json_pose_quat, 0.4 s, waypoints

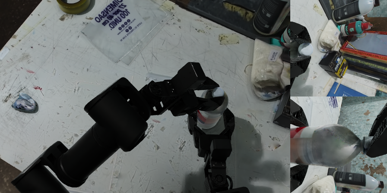R 590 2 88, 89 40 -21, 41 -91 1, 77. L 577 -3 227, 62 -58 -53, -69 -72 -1, 29. Camera 169 13 1113, 33 16 -93, 44 -90 0
{"right": {"position": [0.590, 0.002, 0.088], "rotation": [0.129, -0.760, -0.164, -0.615], "gripper": 0.077}, "left": {"position": [0.577, -0.003, 0.227], "rotation": [0.176, 0.811, -0.328, 0.451], "gripper": 0.029}}

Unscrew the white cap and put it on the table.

{"right": {"position": [0.590, 0.001, 0.087], "rotation": [0.099, -0.767, -0.122, -0.622], "gripper": 0.036}, "left": {"position": [0.576, -0.003, 0.230], "rotation": [0.134, 0.840, -0.244, 0.466], "gripper": 0.000}}
